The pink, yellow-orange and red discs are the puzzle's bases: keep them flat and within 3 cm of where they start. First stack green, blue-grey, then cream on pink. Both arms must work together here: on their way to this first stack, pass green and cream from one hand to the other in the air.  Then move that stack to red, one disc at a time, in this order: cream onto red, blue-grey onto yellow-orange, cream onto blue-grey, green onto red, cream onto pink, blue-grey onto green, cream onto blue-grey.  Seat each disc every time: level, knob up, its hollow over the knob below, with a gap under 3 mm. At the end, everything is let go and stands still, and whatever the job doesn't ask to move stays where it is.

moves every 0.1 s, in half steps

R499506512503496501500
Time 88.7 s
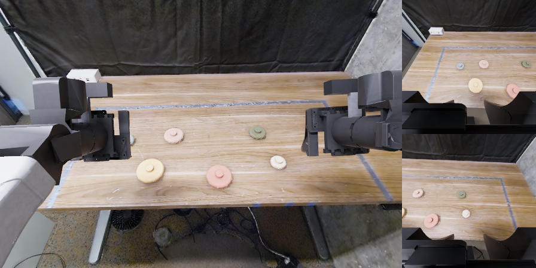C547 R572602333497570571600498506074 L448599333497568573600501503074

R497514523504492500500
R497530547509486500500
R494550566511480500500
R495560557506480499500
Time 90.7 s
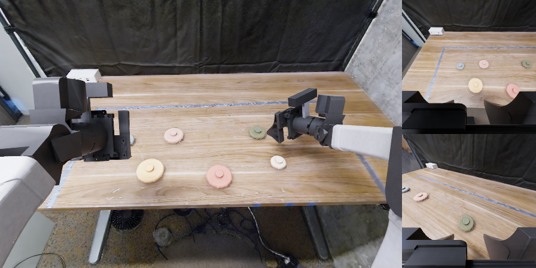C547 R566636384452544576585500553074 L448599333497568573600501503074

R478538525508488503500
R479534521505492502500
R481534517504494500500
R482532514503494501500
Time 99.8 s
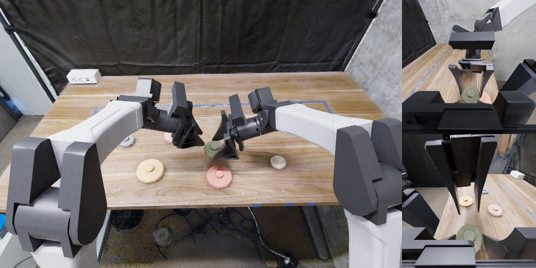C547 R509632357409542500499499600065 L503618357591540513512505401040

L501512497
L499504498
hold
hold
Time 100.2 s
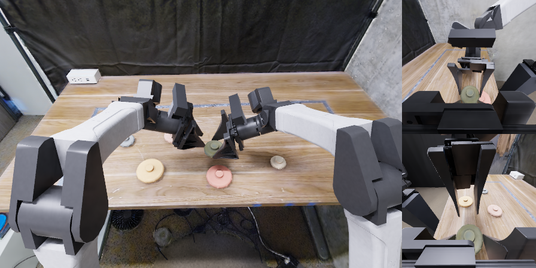C547 R509632357409541500500499600065 L503619356591540513512504401040

hold
L508508499498502501500
L516518502496504502500
L525528502495506502500
L528530505495508502500
L526518508498506501500
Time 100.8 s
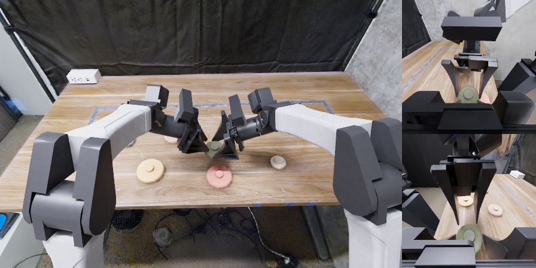C547 R509632357409542500500499600065 L507625356591541508508500400040

L520504511
L517498508503504501500
L517498510
L516498511
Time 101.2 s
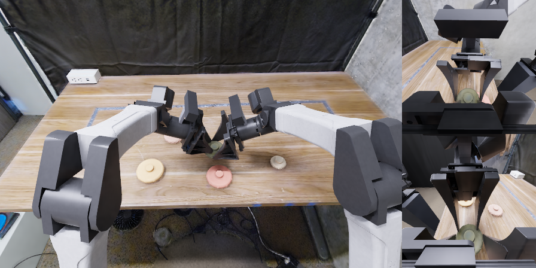C547 R509632357409542500500499600065 L510626356591541505506500400040

L515502509501502502500
L514500511501502502500
L515502513
L510498509
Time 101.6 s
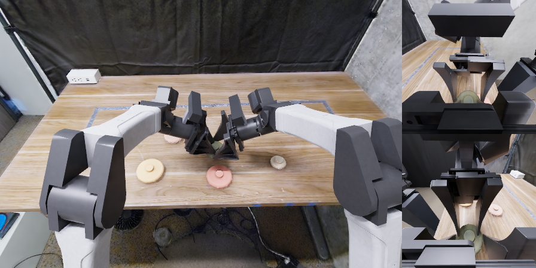C547 R509632357409542500500499600065 L512627356591541504504500400040

L505498506
L503498507
L501498508
L501498508
L501498508
L501498508
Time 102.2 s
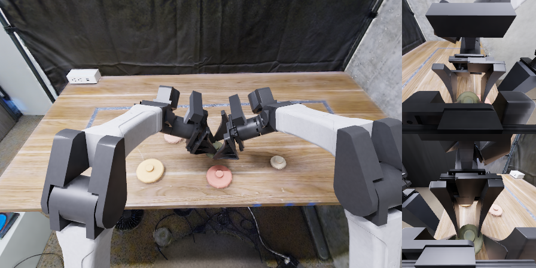C547 R509632357409542500500499600065 L513627356591541504504500400040

L499500507
L497502503
L496502502
L496502502
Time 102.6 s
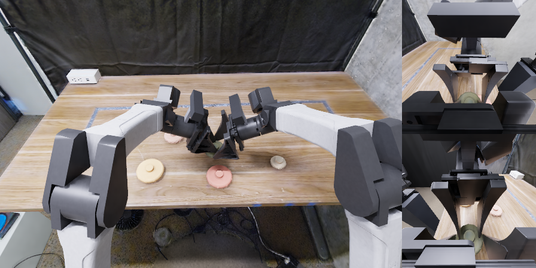C547 R509632357409542500500499600065 L513626357591541504504500400040

hold
hold
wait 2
L499504498
L499508498497502499500
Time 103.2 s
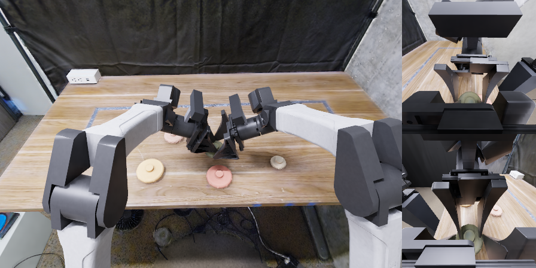C547 R509632357409542500500499600065 L513626357591542504505501400040

L499508498497502499460
L499508498497502499460
L498508496498502501473
L498508496500502500478
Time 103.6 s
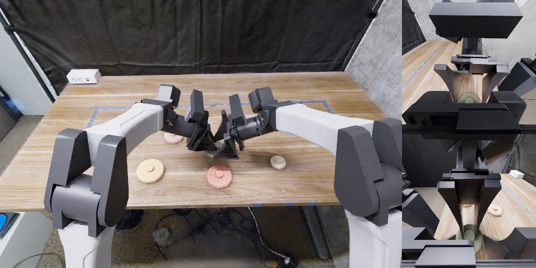C547 R510632357409542501500499600065 L513626357591542504504500400023

L498508496500502500478
L498508496500500500478
R499500498498498501514 L500504496
R499500498498498501510 L500502496
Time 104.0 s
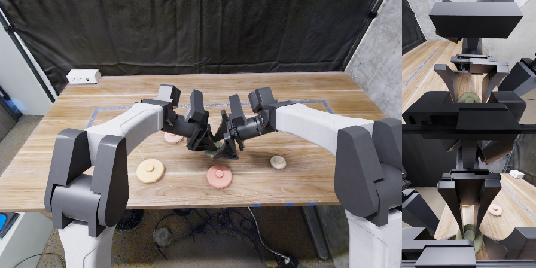C547 R509632357409542501500499600068 L513626357591542504504500400023

R499502498498498501510 L498502496
hold
R519506503 L501498497
R535508504 L502496495
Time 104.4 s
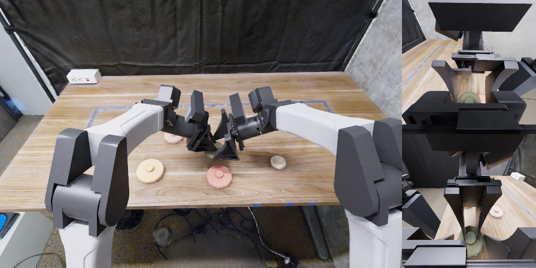C547 R509630356408540499498499600074 L513627357590543504505499400023

R563510503498506496500 L491486495
R588512500498512496500 L483476497
R585514499498514496500 L483470497
R589512489498524496500 L466458507505494496490
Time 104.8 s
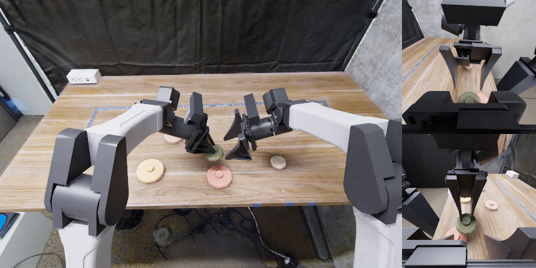C547 R520632357409541504504499600074 L511628356590544503505497400023

R584508482499532498500 L454446514506486495490
R564504487502528499500 L459444516508486494490
R567498503506536499500 L461446520509474496490
R577500516510544498500 L465450529511464495490
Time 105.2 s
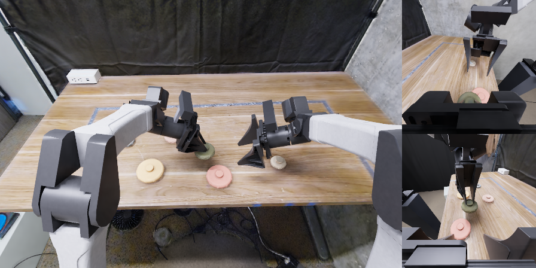C547 R530632352409539514516501599074 L504628357589544510513494401023

R594508509507552497500 L464456538511456495490
R603506511506558495500 L460456553515450495490
R604504517506560495500 L456454563518446496490
R604502517509560496500 L454452564518442496490
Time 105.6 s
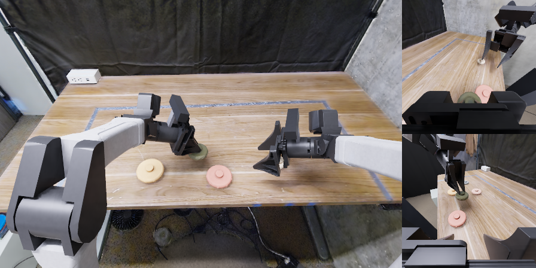C547 R544633350415539536540501592074 L498631360584546528535493407023

R603504515507560497500 L457448565520442495490
R606506512507562497500 L455446566520442495490
R608506511505562496500 L454446564519442494490
R609504508505562496500 L452446563519442494490
